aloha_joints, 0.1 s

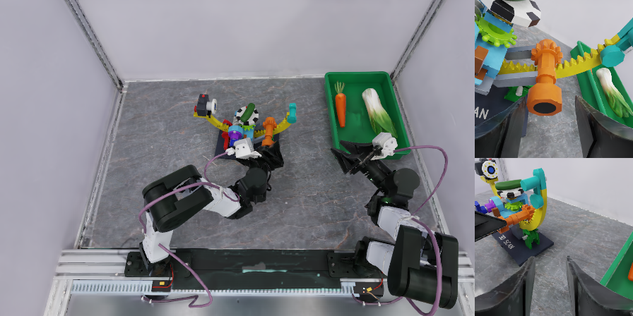R joints -14 65 11 70 -53 12, 295 -234 202, 75 64 15, 65 -76 0, 33. L joints -59 112 46 68 -53 -35, 337 -34 139, 99 -11 1, -10 -79 60, 54. Camera -149 24 948, 48 4 -88, 1 -100 -4
[-1.028, 1.954, 0.797, 1.191, -0.930, -0.614, 0.67, -0.245, 1.139, 0.186, 1.214, -0.932, 0.209, 0.40]

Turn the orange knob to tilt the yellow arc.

[-0.996, 1.987, 0.813, 1.188, -0.890, -0.630, 0.66, -0.245, 1.139, 0.187, 1.214, -0.932, 0.209, 0.40]
